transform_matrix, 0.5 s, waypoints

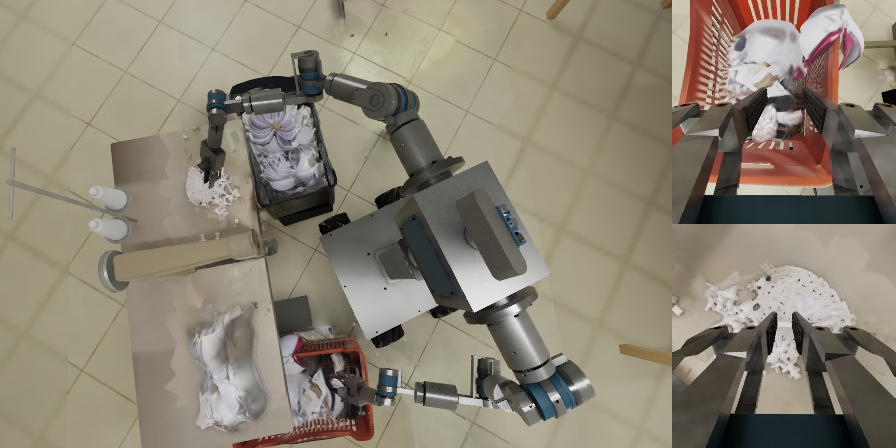R 591 -596 36, 47 16 -87, 33 -94 1, 20. L 483 312 -104, 46 -12 -88, -28 -96 -1, 46. Base. Camera 306 -40 1394, -7 -14 -99, -90 43 0
right matrix: 0.816 0.331 0.474 0.591 0.291 -0.944 0.159 -0.596 0.500 0.008 -0.866 0.036; gripper: 0.020
left matrix: 0.845 -0.278 0.457 0.483 -0.249 -0.961 -0.124 0.312 0.473 -0.009 -0.881 -0.104; gripper: 0.046
base: 0.000 0.000 0.000

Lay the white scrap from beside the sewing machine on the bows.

right matrix: 0.816 0.331 0.475 0.594 0.290 -0.944 0.159 -0.600 0.501 0.008 -0.866 0.035; gripper: 0.033
left matrix: 0.845 -0.278 0.457 0.483 -0.250 -0.961 -0.122 0.312 0.473 -0.011 -0.881 -0.104; gripper: 0.048
